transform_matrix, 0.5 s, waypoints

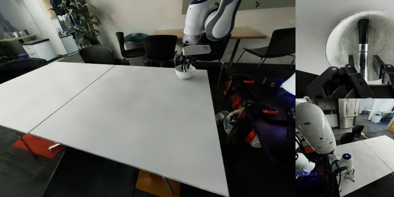R 439 -265 64, 6 -22 -97, 95 31 -1, 37. Camera 450 502 391, 26 -75 -61, -96 -27 -7
matrix: -0.300 0.952 0.065 0.439 0.926 0.307 -0.220 -0.265 -0.229 -0.006 -0.973 0.064; gripper: 0.037

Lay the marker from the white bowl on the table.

matrix: -0.298 0.952 0.067 0.440 0.926 0.306 -0.220 -0.267 -0.230 -0.004 -0.973 0.058; gripper: 0.038
